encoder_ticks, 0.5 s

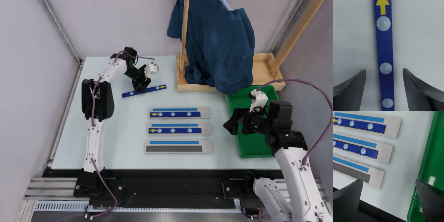R joints -5 45 38 -36 -27 -2, 226 -247 171, 69 40 -60, 28 -91 -29, 88. L joints -10 144 124 -55 31 62, 514 152 39, 15 -55 -82, -97 -24 -1, 57. Camera -126 11 858, 51 2 -86, 1 -100 -2
1990,2556,2479,1639,1739,2030,88,1929,3682,3463,1422,2395,2749,57

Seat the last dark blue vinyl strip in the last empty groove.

1990,2556,2479,1639,1739,2030,88,1928,3691,3438,1452,2382,2730,58
